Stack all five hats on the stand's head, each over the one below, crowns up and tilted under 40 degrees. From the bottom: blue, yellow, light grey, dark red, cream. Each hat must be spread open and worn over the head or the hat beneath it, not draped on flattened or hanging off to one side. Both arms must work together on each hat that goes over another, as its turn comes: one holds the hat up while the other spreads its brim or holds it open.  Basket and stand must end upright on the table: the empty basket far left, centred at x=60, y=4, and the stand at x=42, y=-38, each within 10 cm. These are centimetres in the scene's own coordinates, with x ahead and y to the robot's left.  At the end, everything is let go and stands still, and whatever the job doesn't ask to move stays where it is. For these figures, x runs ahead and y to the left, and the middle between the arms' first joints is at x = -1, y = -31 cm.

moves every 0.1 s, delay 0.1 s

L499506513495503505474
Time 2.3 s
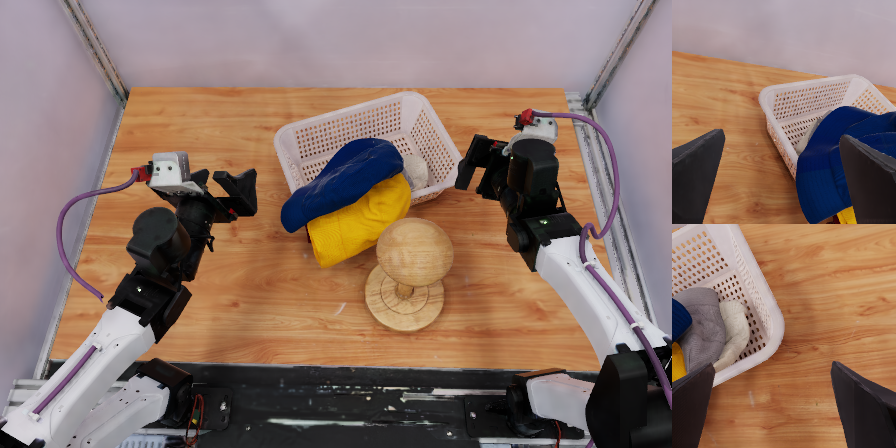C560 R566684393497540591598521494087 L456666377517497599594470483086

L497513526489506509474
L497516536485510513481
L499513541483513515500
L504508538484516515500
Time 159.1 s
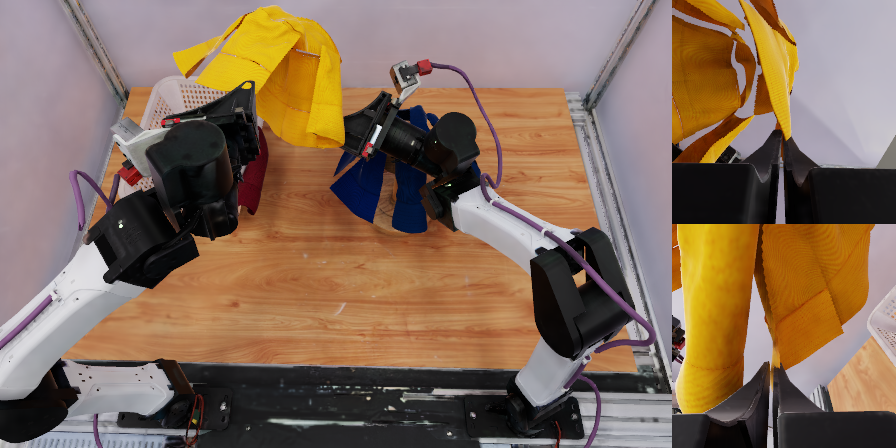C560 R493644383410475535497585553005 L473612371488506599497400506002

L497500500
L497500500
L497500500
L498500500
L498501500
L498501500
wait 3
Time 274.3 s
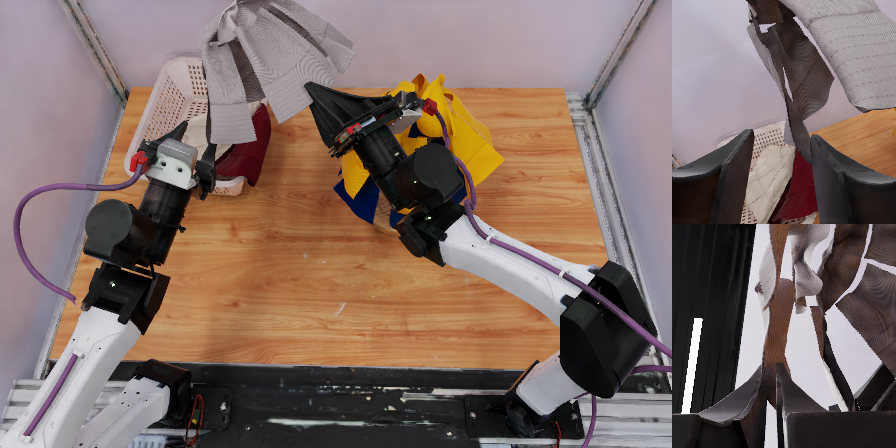C560 R493619379444457571455587517007 L450639376530473592593531479043

L497501500
L498502501
L498503501
L498503501
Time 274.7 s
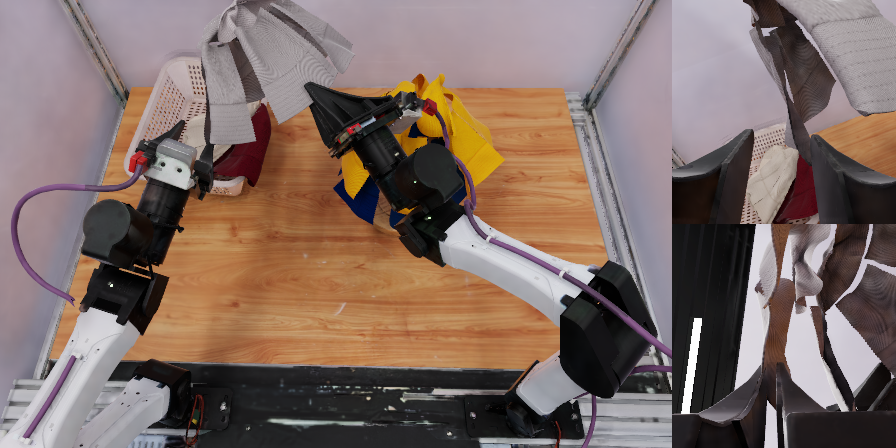C560 R493619379444457571455588517007 L450639376529472591593531480043

L498503501
L498502501
L499502501
hold
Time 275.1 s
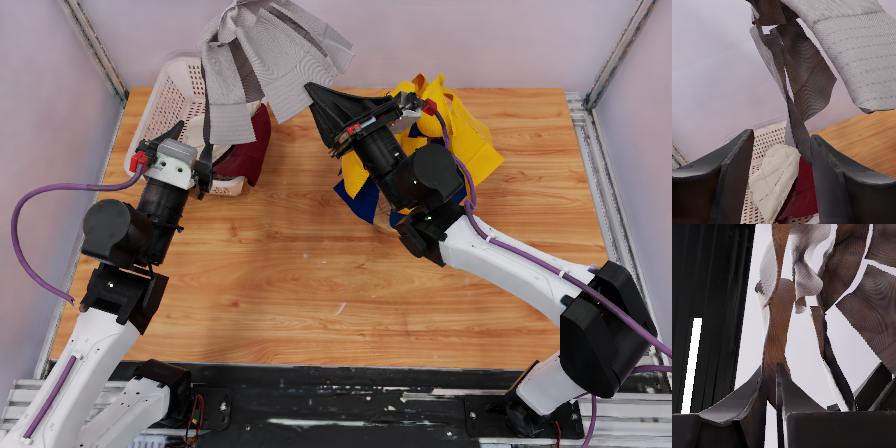C560 R493619379444457571455588517007 L450639376529473592593532480043

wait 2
L502500503500499499500
L503500506501497499500
L503500506501496498500
L504497506502495497500
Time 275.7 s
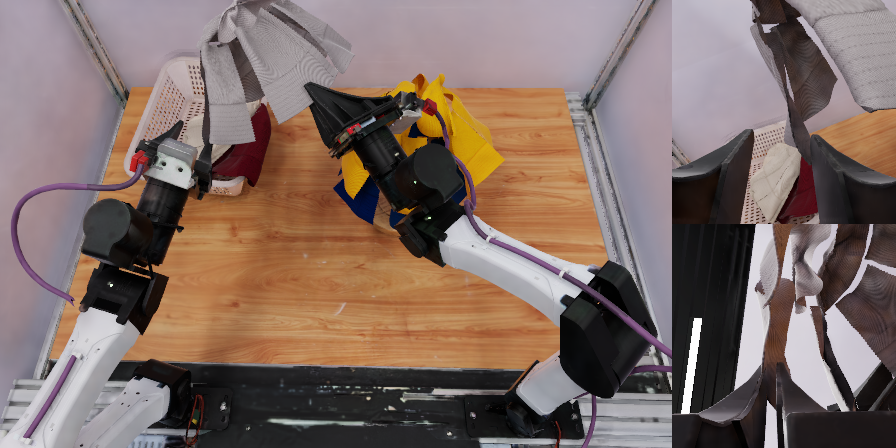C560 R493619379444457571455588517007 L450640377528473592593533481043

L504497507503494497500
L502495506504494497500
L500494504504495497460
L498494501503496497460
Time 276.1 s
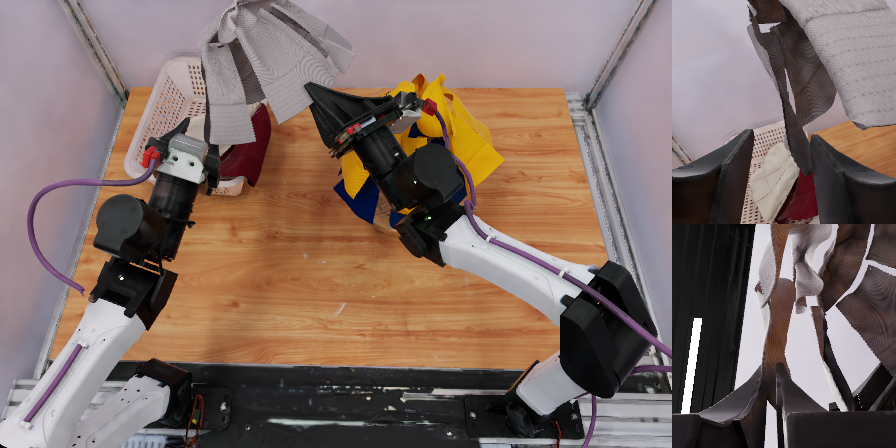C560 R493619379444457571455588517007 L451640379525473593593532484037

L499495500503497498469
L503496498502500499495
L507499498
L509501498501503501500
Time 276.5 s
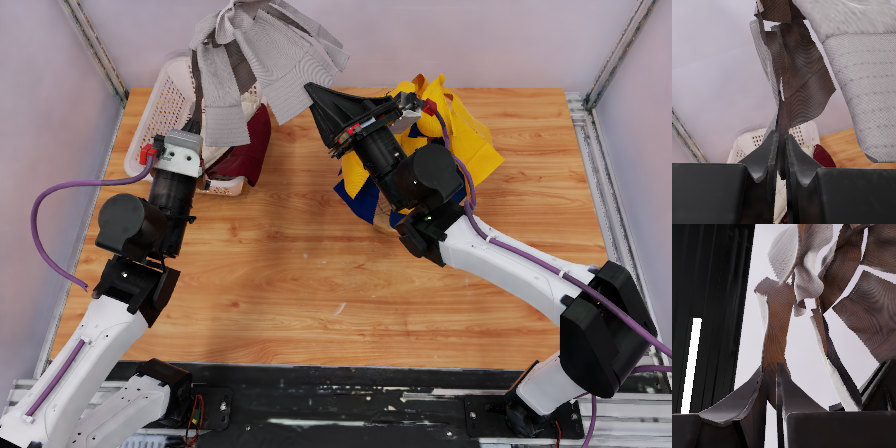C560 R493619379444457571455588517007 L448639380517471594595529491005

L509502499500504501496
L507502499500503501496
L505503500500503502496
L505503500
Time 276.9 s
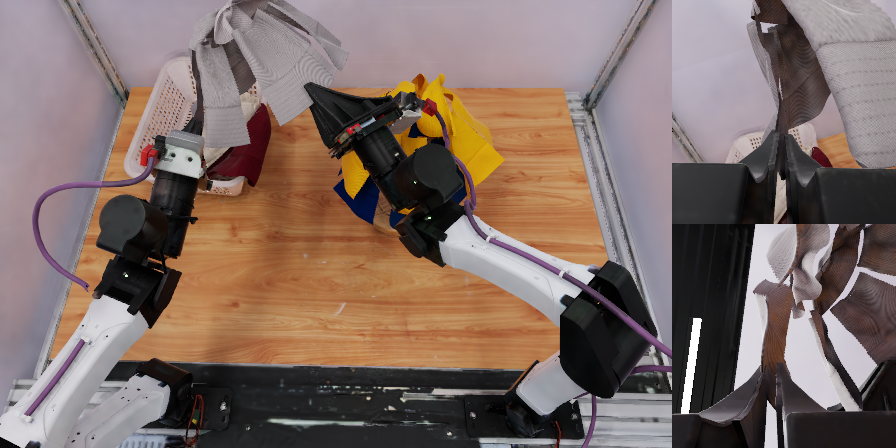C560 R493619379444457571455588517007 L449639379518470594595529491004

L505504500
L505504500
L504504500
L504504501
L503504501
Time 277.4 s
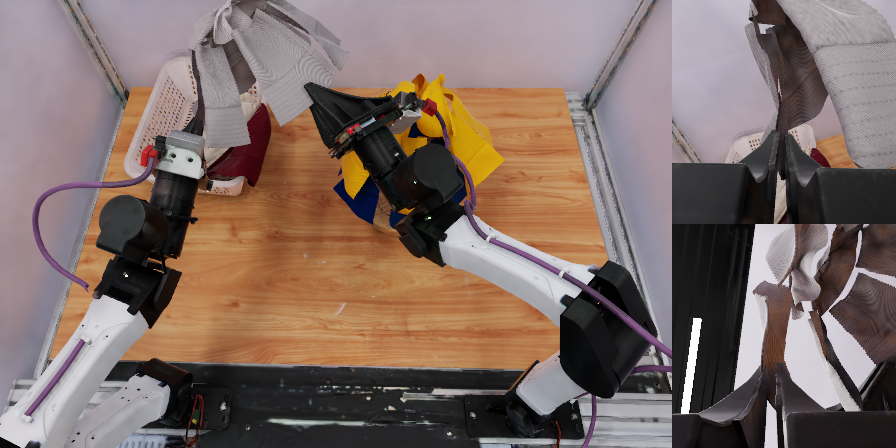C560 R493619379444457571455588517007 L450638379519470593595529490004

L502505501
L501504500
L500504500
L500504501
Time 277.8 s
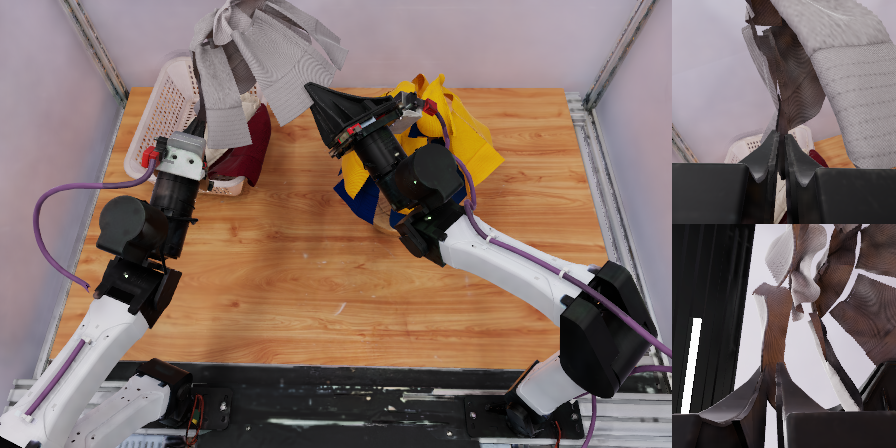C560 R493619379444457571455588517007 L450639379521469593595530489004

L500504501
L500503501
L499502500
hold
L499502501
L499502501
L499502501
hold
hold
L499502501
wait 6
R514498500 L515499502
R529496500501501500500 L529497504501501499497
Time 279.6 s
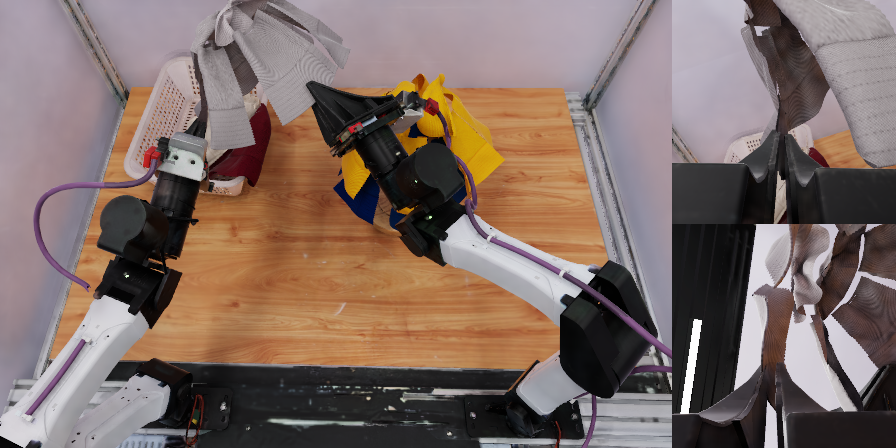C560 R493619379445457572455588518007 L451639379521470593594530488004

R538496500502502500500 L538494504
R544496498 L542490506504501499497
R541498496502500500500 L539483506506499498497
R535500495 L534476504507498497497
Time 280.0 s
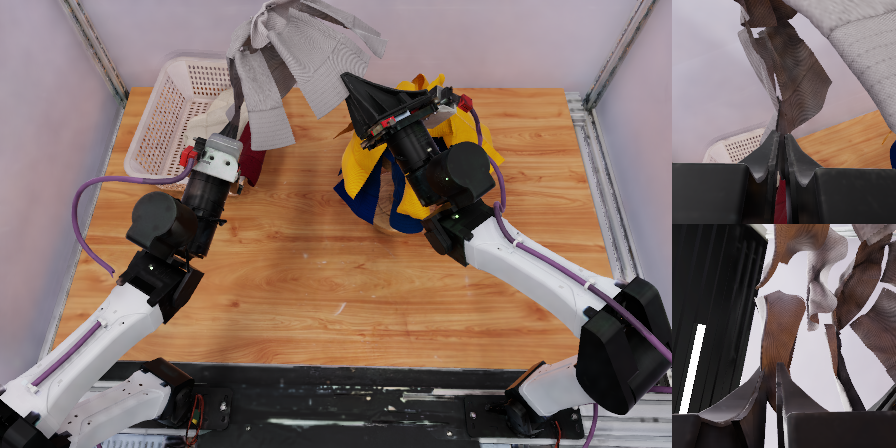C560 R508617381450455574456587523008 L465643381528472592593532481004

R535501495501497500500 L535476504507497497497
R536502495502497500500 L536478504507497497497
R532504494502497500500 L533483504506497497497
R533505494502497501500 L535485505506498497497
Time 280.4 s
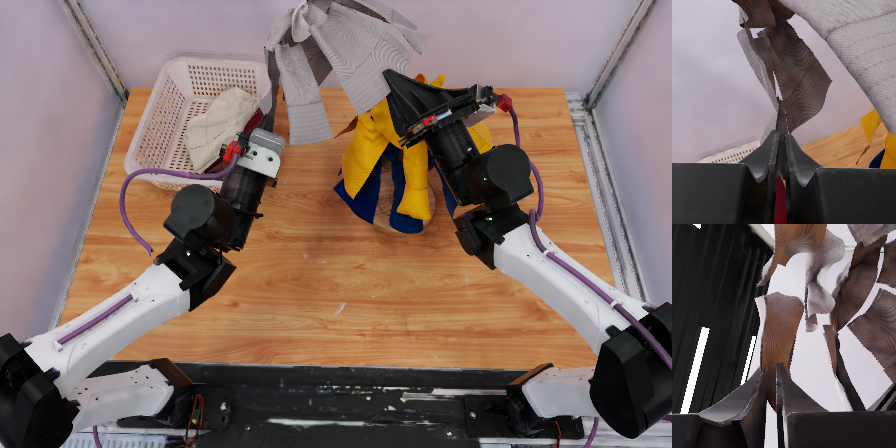C560 R522617382452454575457587526008 L479642384531470590592534480004

R535505494503497501500 L536486505506498497497
R531504493504497501500 L534485504506498497497
R532505492505496502500 L536487504506499497497
R534505492505497502500 L537487503506499497497
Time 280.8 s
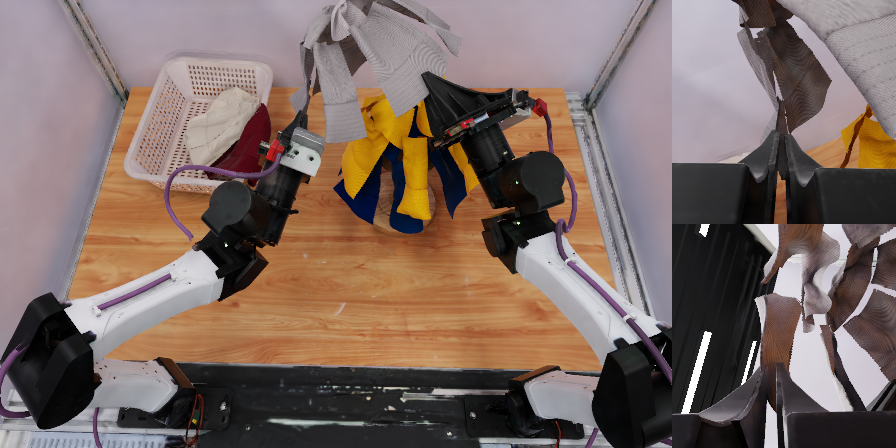C560 R533618383454453576458586528008 L489642386532468589591536480004

R530505492505497502500 L533487503506499496497
R528508490505496503500 L533491502506499497497
R524510489506496503500 L528492500506499497497
R522512490506496503500 L526493500505499498497
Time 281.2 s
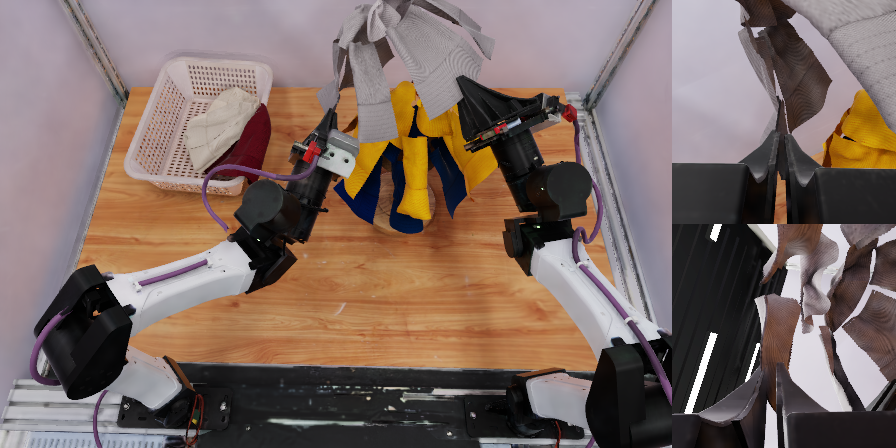C560 R546622383458450575456584532008 L501644388535464587590539480004

R513508491505495503500 L517491499504499497497
R507508492503497504500 L512491499503498497497
R504511493501499505500 L508493499503498497497
R505514494500500505500 L509496499502498498497
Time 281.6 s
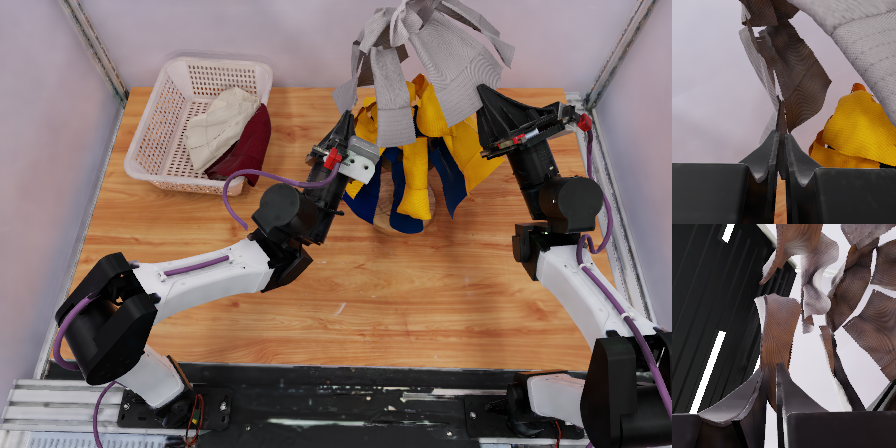C560 R551624382460447574455582534008 L506645388536462585589540480004

R506512495500501505500 L509498500502498498497
R505508495501502505500 L508497499
R505506495501502505500 L508496498501499498497
R506506496500503505500 L509497498
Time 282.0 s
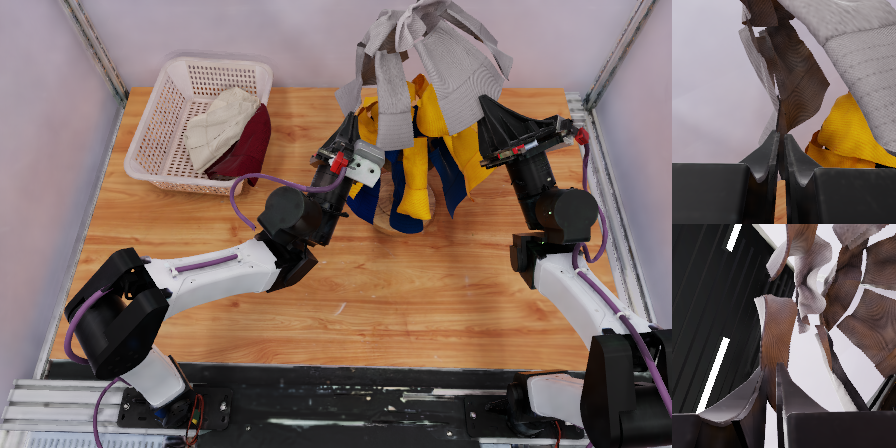C560 R553628381463446576453581534008 L507647389536461585589542481004

R506507497500503505500 L510498498501499499497
R505505497500503504500 L510498498
R503503497501502504500 L509496497
R502500497501501503500 L507495497
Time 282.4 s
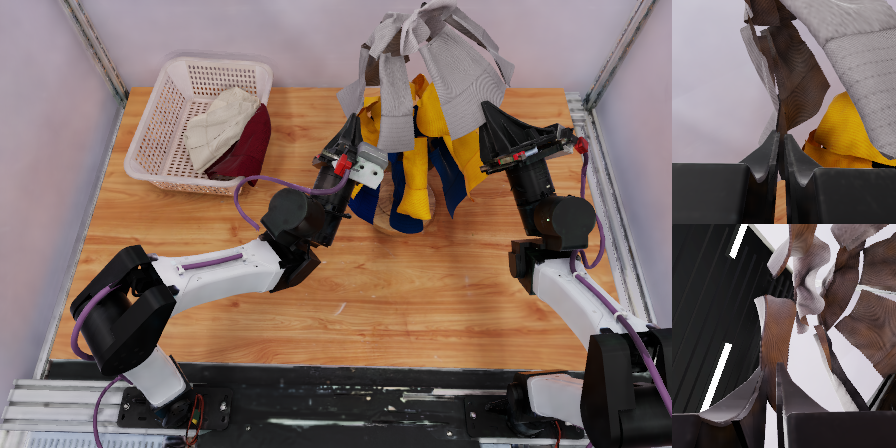C560 R554631381466447577452581534008 L508648389536461584589542481004

R501498497501501503500 L506493497
R500499497 L506494497
R500499497 L506494497
R500500497 L505495498
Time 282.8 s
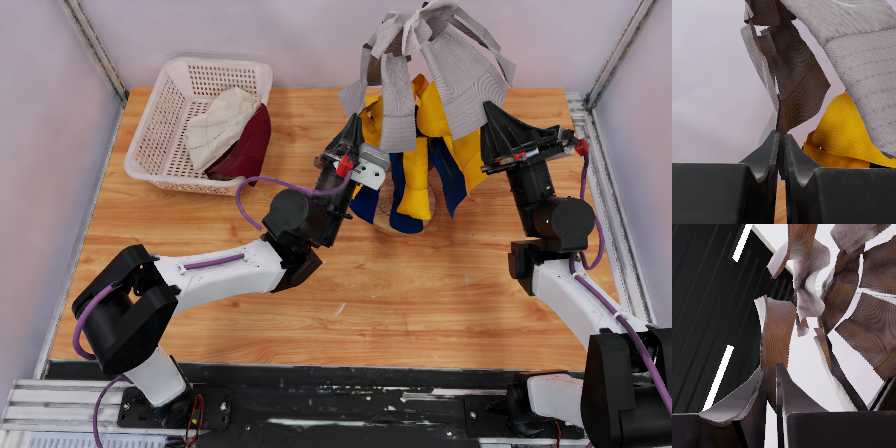C560 R555630381467446578451580535007 L509647388536460584589542482004

L503497499
hold
R498501500
R498501500
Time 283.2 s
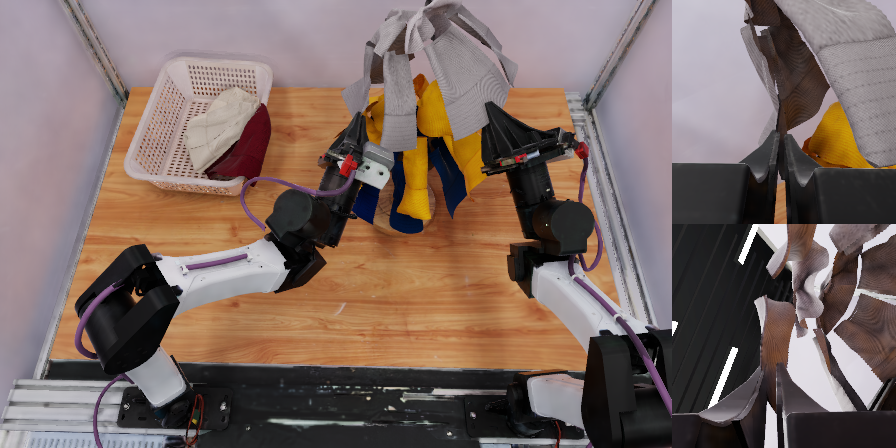C560 R555630380469445578450579536007 L510646388536459584589541482004

L500502501
L500502501
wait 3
R498509500502499500500 L499508501501500501497
R498517499503499500500 L499515502502500502497
R498524499504500501500 L498522502503501502497
R496526498504500501500 L497526502504501502497
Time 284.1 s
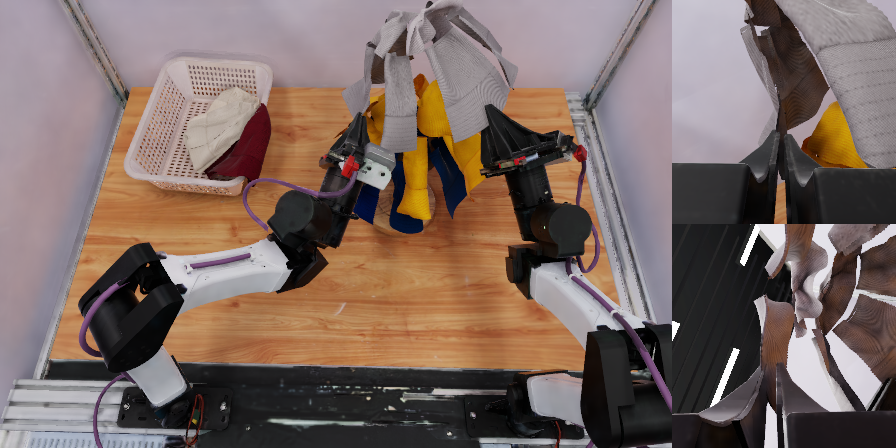C560 R555634381470445578449578536007 L511648388535459584589542483004

R497523496502506504500 L495526501505502502497
R498519495499512507500 L494521501506503502497
R500511495499512506500 L495515500505503503497
R501508496498514506500 L498514499505504504497
